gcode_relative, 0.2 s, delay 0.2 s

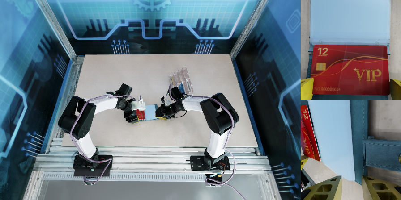R 260 -38 20, -7 68 -73, 7 -72 -69, 22. L 282 92 24, 7 -46 -89, -99 -15 1, 84. Camera -159 -6 953, 50 1 -87, 1 -100 -1

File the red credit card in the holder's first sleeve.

T1 G91 G1 X0.0 Y0.0 Z0.0 A0.0 B0.0 C0.0 S21.7
T2 G91 G1 X0.4 Y-1.1 Z-0.1 A0.0 B0.0 C0.0 S73.5
